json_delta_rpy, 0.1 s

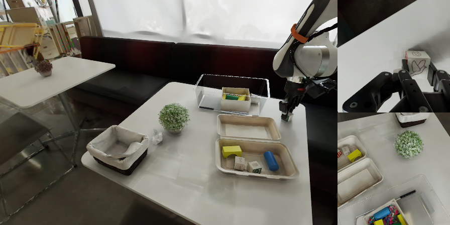R 323 -354 22, -1 1 -100, 34 94 0, 30. Camera 270 464 523, 56 -61 -56, -77 -64 -8

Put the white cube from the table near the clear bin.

{"arm": {"grip": 0.00}}
